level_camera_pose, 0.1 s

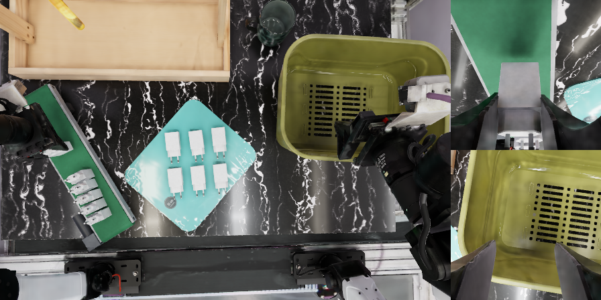R 253 459 55, -8 62 78, 99 0 10, 57. L -380 633 13, 1 100 0, 90 -1 43, 36. Camera 741, 4 100 1, 100 -4 0
R563615264492562578599500510057 L405658253501600500590499543036

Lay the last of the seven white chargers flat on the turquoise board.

R563615264492562578599500510056 L411649258495596529591493542025
